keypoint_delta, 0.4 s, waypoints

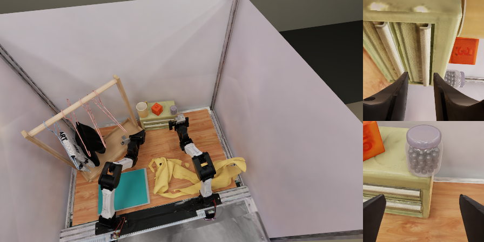R -35 1117 756, -27 3 96, 96 0 27, 87. L -290 1206 706, 1 9 100, 1 -100 9, 28. Camera 1334, 0 83 56, 100 0 0

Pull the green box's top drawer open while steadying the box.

R500500500496502499505502501 L502504558500496498500487502
